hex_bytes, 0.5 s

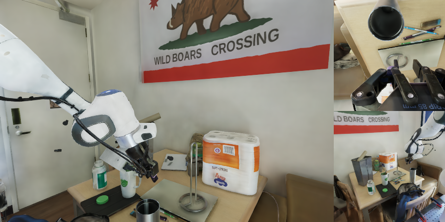R -63 307 575, 30 91 29, -68 0 73, 35. Camera 569, 0 11 99, 100 2 0

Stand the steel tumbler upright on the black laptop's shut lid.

9CA7E88057DD8197B2989
